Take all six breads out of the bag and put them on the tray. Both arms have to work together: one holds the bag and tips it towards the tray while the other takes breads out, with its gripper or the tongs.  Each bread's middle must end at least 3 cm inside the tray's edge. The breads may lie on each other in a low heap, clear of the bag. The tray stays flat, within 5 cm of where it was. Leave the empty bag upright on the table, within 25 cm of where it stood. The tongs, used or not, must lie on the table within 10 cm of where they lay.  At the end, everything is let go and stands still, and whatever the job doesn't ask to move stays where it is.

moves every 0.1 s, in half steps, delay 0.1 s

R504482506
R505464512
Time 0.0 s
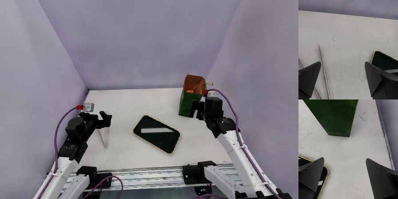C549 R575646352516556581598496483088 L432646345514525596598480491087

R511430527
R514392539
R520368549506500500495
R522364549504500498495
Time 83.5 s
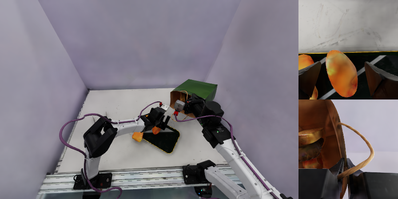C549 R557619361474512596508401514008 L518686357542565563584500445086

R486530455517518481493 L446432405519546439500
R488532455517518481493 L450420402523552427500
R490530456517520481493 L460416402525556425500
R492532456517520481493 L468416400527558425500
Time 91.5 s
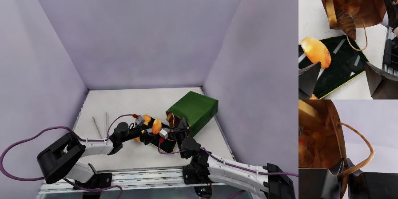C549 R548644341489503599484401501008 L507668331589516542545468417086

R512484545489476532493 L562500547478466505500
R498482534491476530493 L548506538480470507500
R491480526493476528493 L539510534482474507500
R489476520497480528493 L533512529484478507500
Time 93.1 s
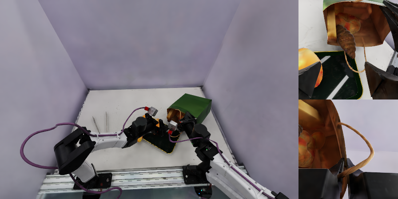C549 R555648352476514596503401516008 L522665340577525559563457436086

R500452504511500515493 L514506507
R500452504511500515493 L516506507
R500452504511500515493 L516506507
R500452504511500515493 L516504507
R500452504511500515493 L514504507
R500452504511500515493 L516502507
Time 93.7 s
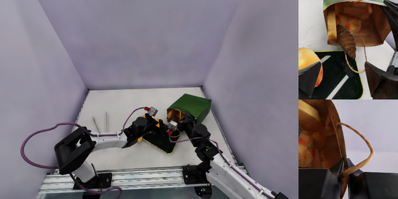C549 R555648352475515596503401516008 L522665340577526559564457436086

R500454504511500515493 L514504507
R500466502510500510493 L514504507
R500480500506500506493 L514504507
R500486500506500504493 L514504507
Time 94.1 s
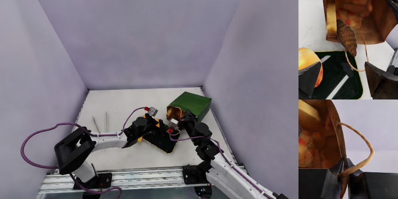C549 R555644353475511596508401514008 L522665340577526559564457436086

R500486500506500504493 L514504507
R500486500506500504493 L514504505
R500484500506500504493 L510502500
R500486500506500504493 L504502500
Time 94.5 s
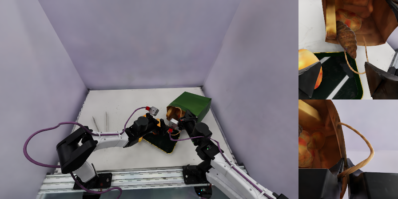C549 R554644353475511596508401514008 L524665341576526559564457437086

R500484500506500504493
R500484500506500504493
R500484500506500504493
R500484500506500504493 L510504504
R500484500506500504493 L520510509
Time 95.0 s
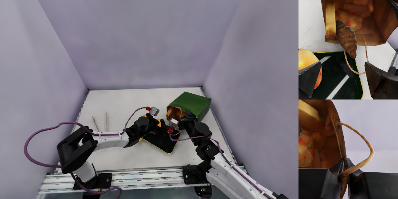C549 R554644353475511596508401514008 L524666341576527560565457437086

R500484500506500504493 L533516516502500502500
R500486500506500502493 L541520520
R500488500 L545514524504500502500
R500494500 L547508528506498502500
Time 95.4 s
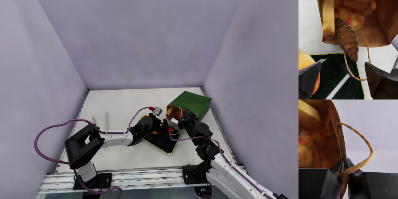C549 R554643353475509596509401512008 L529670343575529559566458437086

L545504530508494504500
L539504528508494506500
L527508521508494508500
L517510519506494508500
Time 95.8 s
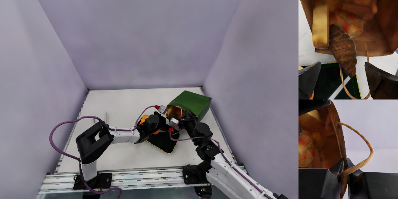C549 R554642353475508596510401511008 L536670347574528561567459438086

L511512517506494508500
L513510515506496508500
L513510513506496508500
L510508508504498508500
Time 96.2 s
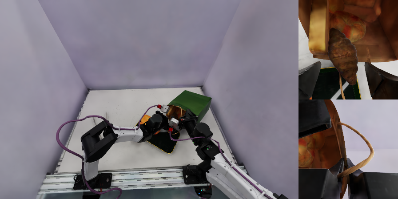C549 R554642353475508596510401511008 L539671350571528564570461439086

L508508508504498508500
L508508508504498508500
L508508508504498506500
L504508506504500506494
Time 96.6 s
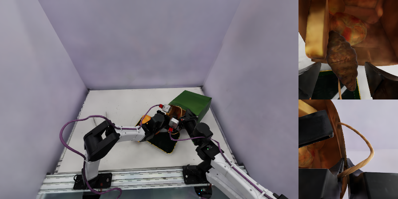C549 R554642353475508596510401511008 L541672351570529565571463440086

L500508502504500506494
L498506502504500504489
L500502502504500504489
L500502500504500504489
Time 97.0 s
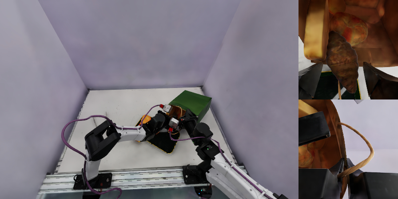C549 R554642353475508596510401511008 L541672352570530565572464440077

L500502500504502504489
L500504500504502504489
L500504500502502504489
L500502500502502504489
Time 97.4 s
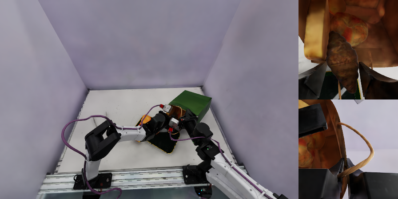C549 R554642353475508596510401511008 L541672352569530566572464440061

L500504500502502504489
L498506502502502504489
L498504502502502504489
L498504502502502504489
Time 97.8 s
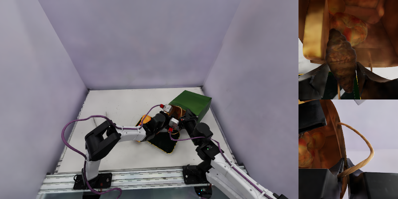C549 R554642353475508596510401511008 L541672352569530566572464440051

L498504500502502504489
L498504502502502502489
L498504502502502502489
L498504502502502502494
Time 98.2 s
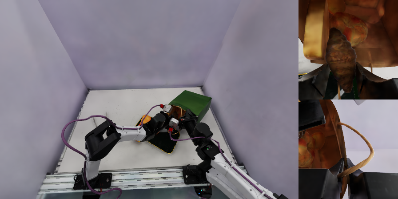C549 R554642353475508596510401511008 L541672352569530566572464440047

L498504500502502502494
L498504500502502502494
L498504502502502502504
L498504502
L498504502
L498504500
L498504502
L498504502
L498504500
L498504500
L498504500
L498504502
L498504500
L498504500
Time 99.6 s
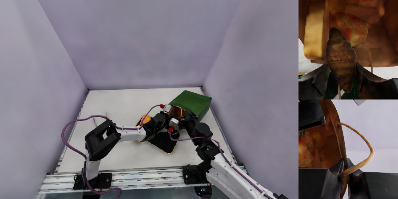C549 R554642353475508596510401511008 L541672352569530566572465440047

hold
hold
hold
L498504500
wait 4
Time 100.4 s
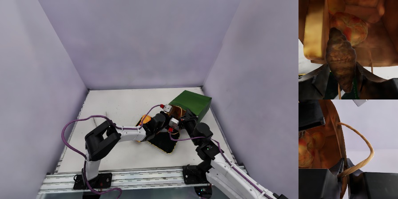C549 R554642353475508596510401511008 L541672352570530565572465439047

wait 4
L496496504
L496490506
R502500502 L490488502
L486484497
R504500504 L476480491
R506500506 L467476484
R508498508 L457468476
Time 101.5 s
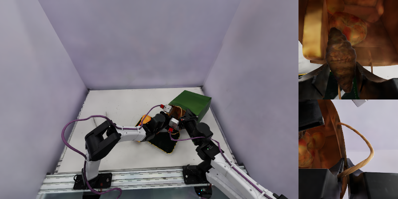C549 R554642353473508596510401511008 L541672351570530565571465439047

R512498511 L453462472
R513496513 L449460468
R515494515 L446460464
R515490517 L442460453
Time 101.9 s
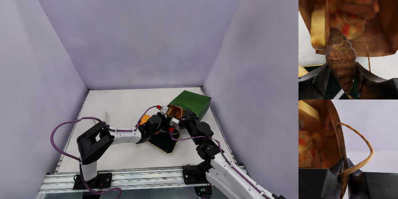C549 R555643354473509596510401512008 L535669347571529564570465438047

R515488519 L438458447
R513488521 L437460441502496502500
R513484523 L437462435502498502500
R509478522 L445476439506504506500
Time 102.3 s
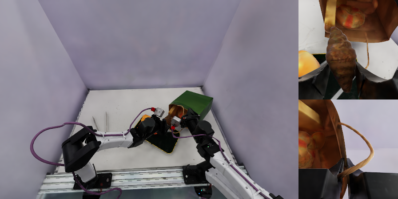C549 R559644356476510597510401513008 L527666340571530564570465438047

R507474522504496502493 L450492446508508510500
R507468524506496502493 L460518460513516519500
R505464524508496502493 L467540467517524525500
R505462524508496502493 L477550473519530527500
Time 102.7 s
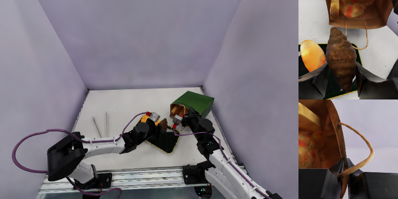C549 R561645359477512597510402515008 L519667333571533562570472434047

R503464522508494502493 L483548479521532523500
R501464520508496502493 L491542486519530517500
R499464518508496502493 L492546494517524513500
R495466514508496500493 L496548498512516509500
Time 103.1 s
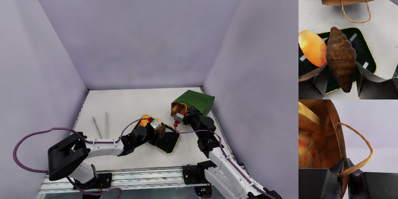C549 R563644361476512596510402515008 L516677329575539553562485423047

R495466512508496500493 L500544498510512502500
R498468510508498500493 L504536502508506496500
R498468508508498502493 L504526504506504494500
R498470508506498502493 L506514506506502492500
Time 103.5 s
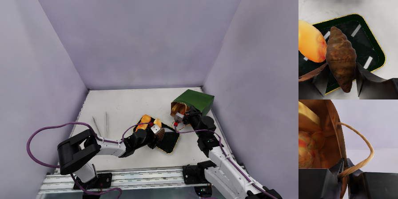C549 R563644361475511596510402514008 L515687327576542550558490419047

R498470508506498502493 L506504508504500490500
R498470508506498502493 L506502508504500490500
R498472508506498502493 L504504508504500492500
R498472508 L502506506502500494500
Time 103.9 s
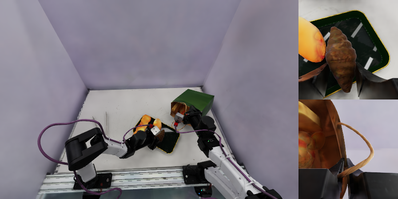C549 R563644361475511596510402514008 L515691327577540550558491419047

R498472508 L502500504
R498472508 L502500504
R498472508 L502502504
R498472508 L500504504
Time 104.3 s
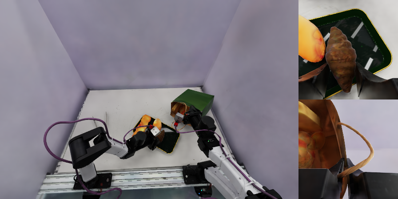C549 R563644361475511596510402514008 L515693328577539550557491419047

R500474506 L498502504500500498520
R500482504 L498498504500500498520
R500494502 L498498502500500498517
hold
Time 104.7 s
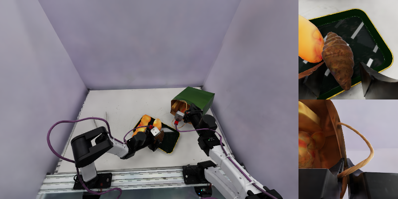C549 R563640362474508596511401511008 L515694328578538550557491419065

hold
hold
hold
hold
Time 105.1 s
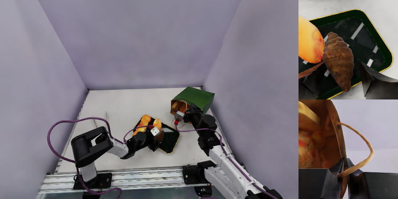C549 R563640362474508596511401511008 L516693328578538550557491418066

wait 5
L498488500
L496476498
L492456496
L488434493
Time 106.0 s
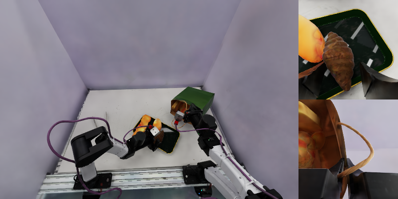C549 R563640362474508596511401511008 L515693328578538550557490418066

R492500492500502496493 L486420491
R487502485502502494493 L484424489
R477504471503504488493 L484444489496498506500
R474508459505508484493 L488460491496498508500
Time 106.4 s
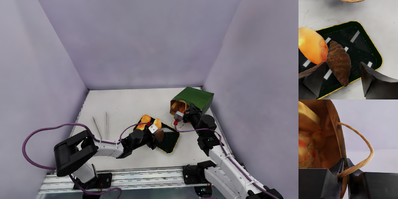C549 R561640362473508596510401511008 L514681327579535551557490418066

R472518445505512478493 L494474496496498506500
R475538437501518472493 L502478500
R479556435495522468493 L494472508498502492515
R483560437496526466493 L483462511499506482515
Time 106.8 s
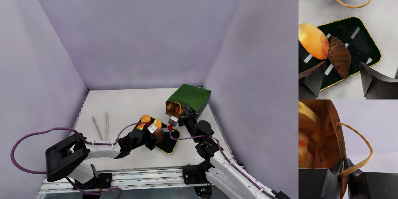C549 R551635354470501595506400502008 L511681326578539550557490418068

R491560438496530464493 L463450516500514466517
R495558438498532462493 L445448514498520454507
R501548444502532464493 L452448504498524452505
R506540450504532466493 L468444497500526454500
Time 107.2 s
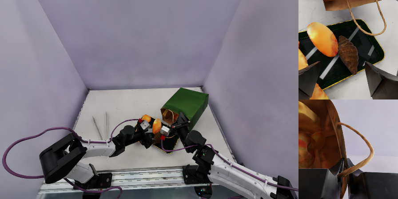C549 R541638344472502596494400500008 L502680330582532548555482418086

R514536461503532470493 L499440488504524464500
R517538469501528470493 L511450482505520474500
R523534479499524476493 L515468483503514486500
R529534489499518478493 L511482488500508492500
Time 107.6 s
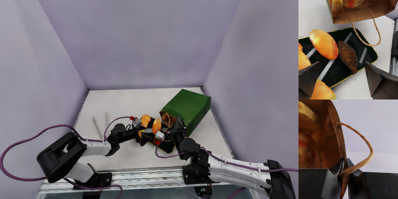C549 R538639338479500598487401498008 L500674331589518541545475414086

R528532493497514482493 L506490492498504496500
R522536495497510480493 L504492494
R497542476495508480493 L504494496
R476544457495506480493 L502494496
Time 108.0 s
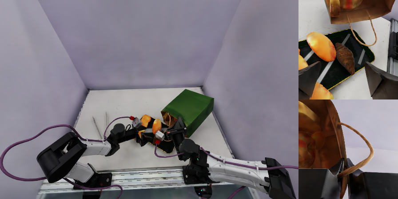C549 R539638337483499599487401497008 L500673330590517540543475413086

R497542480493506478493 L502494496
R533534514495508478493 L502494496
R557526529497514482493 L502494496
R543524518497508482493 L502494496
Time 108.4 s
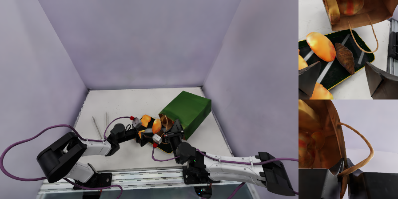C549 R538639335485499599487401497008 L500673330590517539543475413086

R487546481491498474493 L502494496
R450558460489492469493 L502494498
R477554481489496469493 L502494498
R525538515493502476493 L502494498
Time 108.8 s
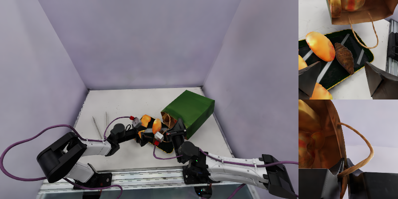C549 R536639334483499598487401497008 L500673330590517539542473413086

R555524528497510484493 L502494498
R543524518497506484493 L502494498
R506544500491496474493 L502496500
R488554497489492467493
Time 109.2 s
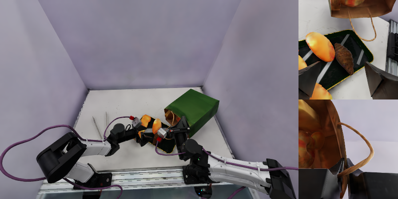C549 R543636337490496599493400495008 L500672330591516539542473413086

R490556498489494467493
R492554498489496469493
R496552496489496469493
R496550496489496471493
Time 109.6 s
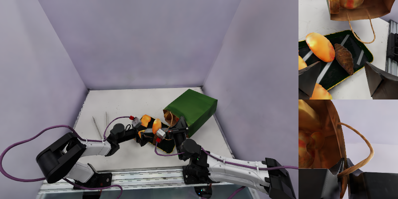C549 R542637337488497599490401496008 L500672330591516539542473413086

R498550496491496472493
R498548496491496474493
R498548496491498474493
R500548496491498474493
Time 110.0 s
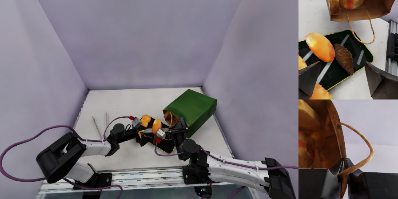C549 R542637337488497599489401496008 L500672330591516539542473413086

R500546496491498474493
R500546496491498474493
R479550475491498474493
R460552456491498474493
R483548479491498476493
R529536515493506478493
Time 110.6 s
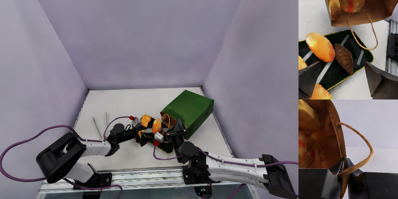C549 R536639334482499598487401496008 L500672330591516539542473413086

R555526530497512482493
R543524518497508484493
R485544481493496476493
R448556458489492471493
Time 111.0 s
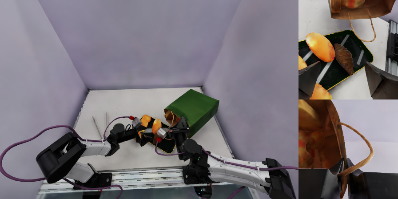C549 R543636337490496599491401495008 L500672330591516539542473413086

R477554481489494471493
R525538515493504476493
R555522530497512484493
R541524518497506484493
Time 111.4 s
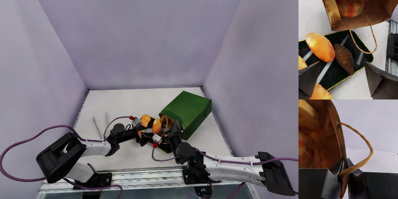C549 R538639335485499599486401497008 L500672330591516539542473413086

R506542500491496476493
R490550498489492471493
R492552498489494469493
R496550498489496471493
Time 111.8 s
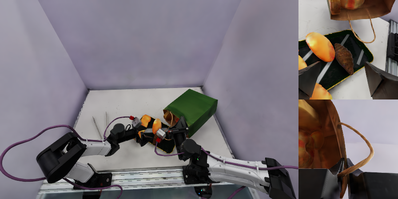C549 R542637337488497599490401496008 L500672330591516539542473413086

R496550496489496471493
R498550496489496471493
R498548496491498474493
R498548496491498474493
